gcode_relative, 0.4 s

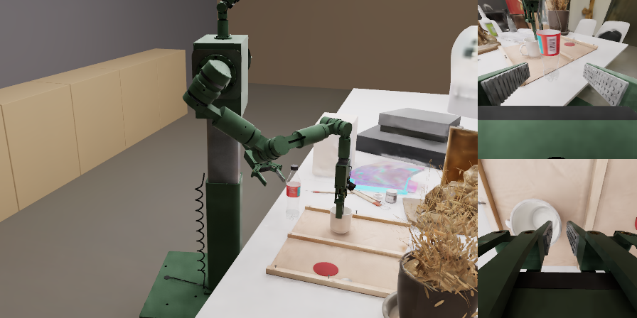R 529 -173 101, 1 0 -100, -27 -96 0, 24. L 269 43 128, 52 -77 -38, -83 -56 0, 85. Base. Camera 314 -1939 959, -10 93 -34, 99 10 0

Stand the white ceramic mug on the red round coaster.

T1 G91 G1 X0.2 Y0.6 Z-20.3 A0.2 B0.2 C0.5 S0.0
